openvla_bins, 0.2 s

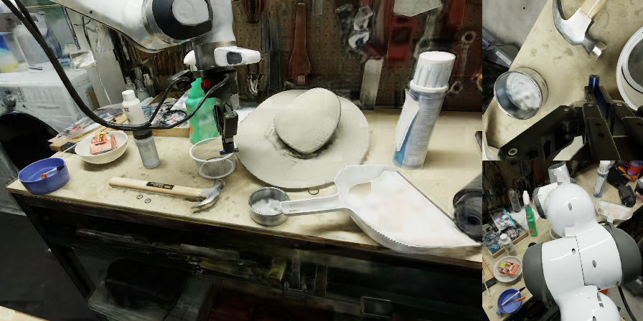R -29 -31 651, 12 94 31, -30 -26 92, 10. Camera 441, -8 -83 -56

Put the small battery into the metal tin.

139 134 117 132 103 117 1
